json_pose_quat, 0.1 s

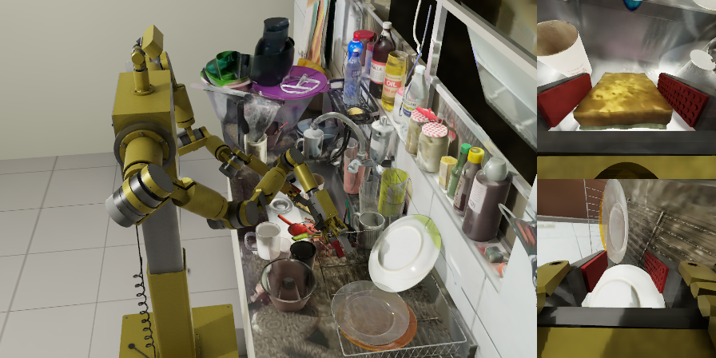R 580 -318 270, 34 -75 -58, -21 54 -82, 51. L 546 161 130, 70 8 -71, 17 -98 6, 80. Camera 160 -1614 1462, 11 82 -56, 99 -14 0
{"right": {"position": [0.580, -0.318, 0.270], "rotation": [0.102, -0.175, 0.870, -0.449], "gripper": 0.051}, "left": {"position": [0.546, 0.161, 0.130], "rotation": [0.004, -0.919, -0.092, -0.384], "gripper": 0.080}}

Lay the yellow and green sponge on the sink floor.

{"right": {"position": [0.581, -0.318, 0.270], "gripper": 0.053}, "left": {"position": [0.539, 0.154, 0.157], "rotation": [-0.013, -0.916, -0.108, -0.386], "gripper": 0.083}}
